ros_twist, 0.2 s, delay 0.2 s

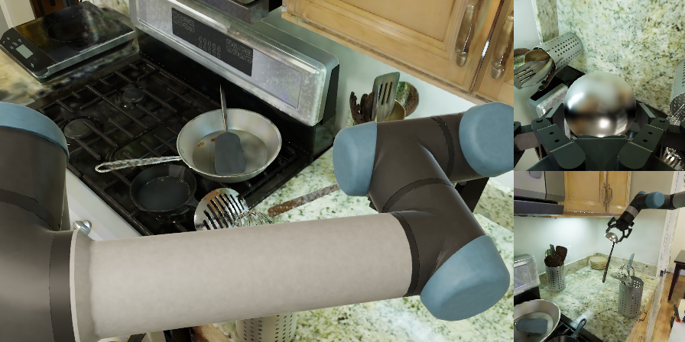R 621 -72 371, 34 53 -78, -86 -15 -48, 81. Camera 60 -330 943, 51 50 -70, 69 -72 0

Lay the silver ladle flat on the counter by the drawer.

twist: {linear: {x: -0.003, y: -0.109, z: -0.235}, angular: {x: 0.69, y: 0.92, z: -1.23}}
gripper: {position: 0.042}
